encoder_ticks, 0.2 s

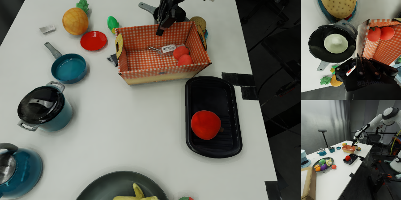R joints -72 47 34 -101 -5 154 -26, 576 -427 80, 39 12 -91, 28 93 24, 6. Camera 816 0 536, -20 -40 -89, -90 43 1
1232,2577,2438,897,1996,3795,1756,6

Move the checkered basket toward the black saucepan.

1242,2584,2427,911,1989,3790,1758,0
